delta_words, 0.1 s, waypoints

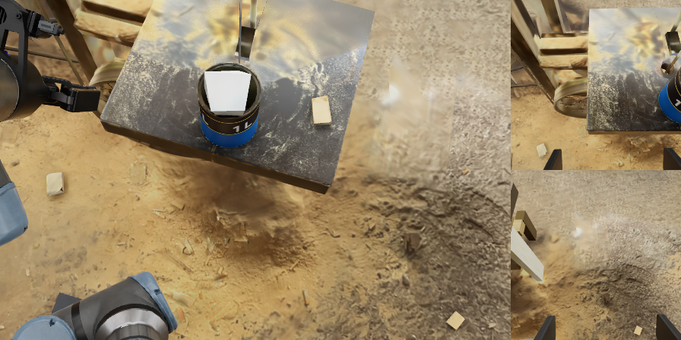R 443 654 89, 16 88 44, 95 -2 -30, 88. L -247 661 293, 15 89 42, 96 -3 -28, 88. Camera 1586, 4 97 25, 100 -4 0

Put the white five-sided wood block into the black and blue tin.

L right 66 down 19 away 25 tipnear 13 ccw 6 tipright 3
